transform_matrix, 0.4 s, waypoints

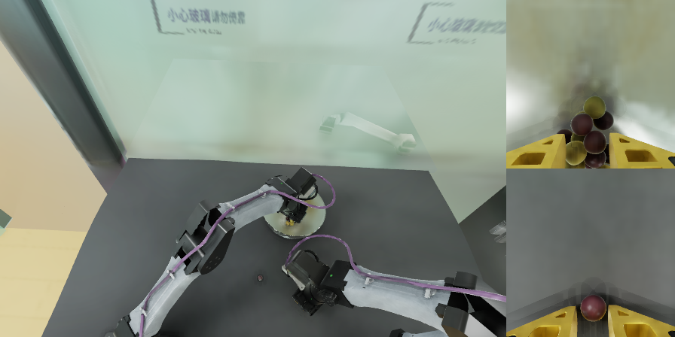R 150 -115 13, 14 13 -98, 67 -74 0, 13. L 418 -97 41, 35 -28 -89, -60 -80 2, 21. Camera -74 36 826, 65 2 -76, 5 -100 2
right matrix: 0.728 0.671 0.141 0.150 0.659 -0.742 0.126 -0.115 0.189 0.001 -0.982 0.013; gripper: 0.013
left matrix: 0.717 -0.602 0.352 0.418 -0.532 -0.798 -0.283 -0.097 0.451 0.016 -0.892 0.041; gripper: 0.021

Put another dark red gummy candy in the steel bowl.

right matrix: 0.667 0.738 0.102 0.176 0.730 -0.674 0.113 -0.155 0.152 -0.001 -0.988 0.039; gripper: 0.000
left matrix: 0.732 -0.594 0.334 0.377 -0.541 -0.805 -0.244 -0.073 0.414 -0.002 -0.910 0.086; gripper: 0.024
